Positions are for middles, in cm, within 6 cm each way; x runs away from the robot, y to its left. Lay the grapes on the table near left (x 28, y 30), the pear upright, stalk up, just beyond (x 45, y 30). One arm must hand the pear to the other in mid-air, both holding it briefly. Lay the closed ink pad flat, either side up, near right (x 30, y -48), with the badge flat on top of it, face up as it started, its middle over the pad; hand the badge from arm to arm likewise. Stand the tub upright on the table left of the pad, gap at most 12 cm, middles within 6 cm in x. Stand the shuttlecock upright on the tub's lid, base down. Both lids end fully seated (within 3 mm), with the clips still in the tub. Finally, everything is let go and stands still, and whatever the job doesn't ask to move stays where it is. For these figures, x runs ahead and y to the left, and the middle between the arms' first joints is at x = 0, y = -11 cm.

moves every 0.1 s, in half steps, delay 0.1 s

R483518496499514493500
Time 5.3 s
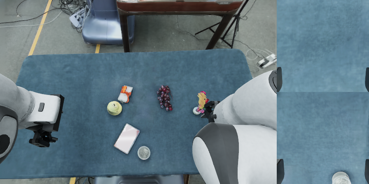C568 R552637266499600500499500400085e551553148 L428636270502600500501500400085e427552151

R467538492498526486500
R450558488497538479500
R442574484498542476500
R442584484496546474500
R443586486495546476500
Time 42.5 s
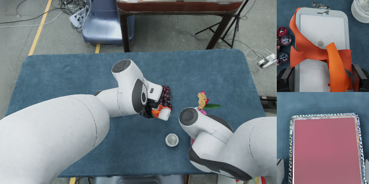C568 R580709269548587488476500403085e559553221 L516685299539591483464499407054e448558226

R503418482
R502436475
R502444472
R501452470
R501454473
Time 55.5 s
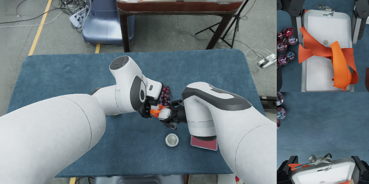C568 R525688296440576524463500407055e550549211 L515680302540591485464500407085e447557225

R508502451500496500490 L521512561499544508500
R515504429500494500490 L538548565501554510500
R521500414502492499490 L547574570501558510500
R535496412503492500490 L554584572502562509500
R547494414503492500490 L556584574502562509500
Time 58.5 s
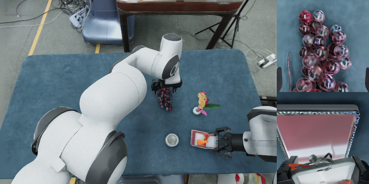C568 R581705266437577511481499402055e567556224 L531698327503596473401500487085e465594251

R509518513
R509514513
R509510513
R508510512504504502530
R506510510503502500530
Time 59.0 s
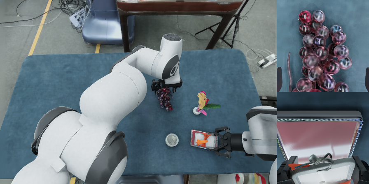C568 R581707266437577512481499402055e567557226 L531698327503596473401500487085e465594251

R504508505501502502530
R503506503500500500521
R501502502500500500511
hold
hold
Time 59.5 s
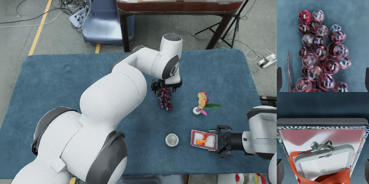C568 R582708267437577513480500402085e568558227 L531698327503596473401500487085e465594251

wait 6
R499472498
R499448498
R499428498
R498418494
R494420490
R490430488
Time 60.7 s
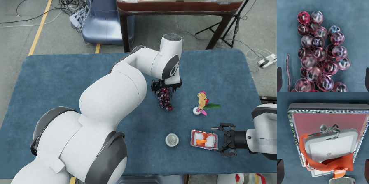C568 R584701269437576514481502402085e568555222 L531698327503596473401499487085e465593251

R487452485
R487462485
R488470484
R490472485494500500500
R491472487494500500500
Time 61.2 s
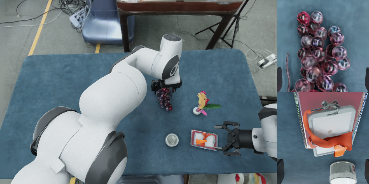C568 R583693269437576515480503402085e567551213 L531698327503596473401499487085e465593251

R491470487494500500500
R491470487494500500500
R491474487
R491480487
R491486487
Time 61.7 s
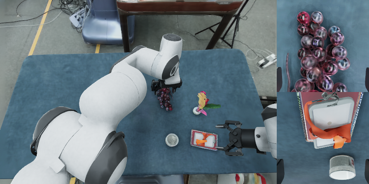C568 R583690269437576515480502402085e567549209 L531698327503596473401499487085e465593251

R491492487494500500500
R491494487494500500500
R494494490
R495496494
R497498497
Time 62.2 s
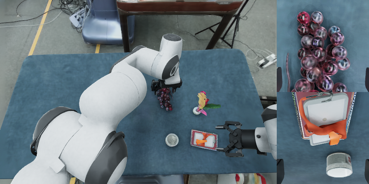C568 R582688267436576513480500402085e566549207 L531698327503596473401499487085e465593251

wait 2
R503502500
R504502502
R504502502
R504502502
R504502502
R504502502
R504502502
R504502502 L500518497
R504502502 L502536493500502500500
R503502500 L502548490
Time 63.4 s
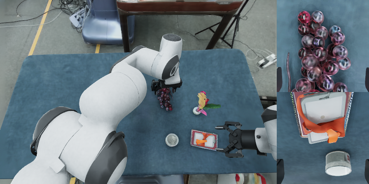C568 R582688267436576513480500402085e566548206 L531698327503596474401500486085e465593251

L502554487
L505550488
L505544490
L506536492
L506530495
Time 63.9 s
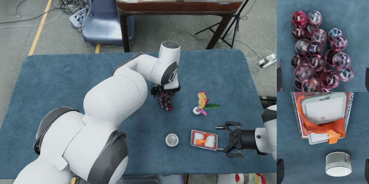C568 R582688267437576513480500402085e566548206 L531706324503596473401499486085e466595252

L506526495
L507524496
L506520498
L506514500
L506510500500504500460
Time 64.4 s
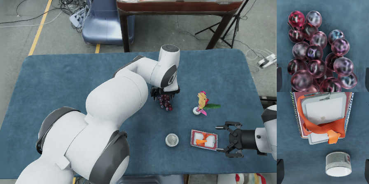C568 R582688267437576513480500402085e566548206 L531709324503596473401499486085e466596252

L506508500500504500460
L506508500500504500460
L506508500500504500466
L504508502500504500475
L504508502500504500483
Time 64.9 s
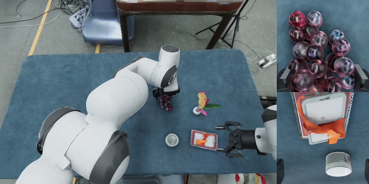C568 R582688267437576513480500402085e566548206 L531709324503596473401499486056e466596252

L504508502500504500483
L504508502500502500483
L504506502
L503506500
L503506500
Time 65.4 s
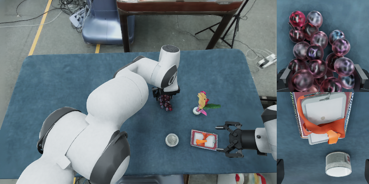C568 R582688267437576513480500402085e566548206 L531710324503596473401499487056e466596252

L503506500
R488476505499496496485 L503506500
R475452511498494491485 L503506500
R455428518498494489488 L502478499
R436410526500494487500 L497452497
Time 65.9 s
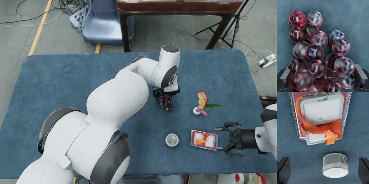C568 R582687267438578509483499401071e566548203 L531710324503596473401499487056e466596252

R406404531503492485500 L469430474
R384406531503492482500 L438410450
R378424526503492482500 L411414431
R382440523503492485500 L395422419
R394454518503494485500 L391438414
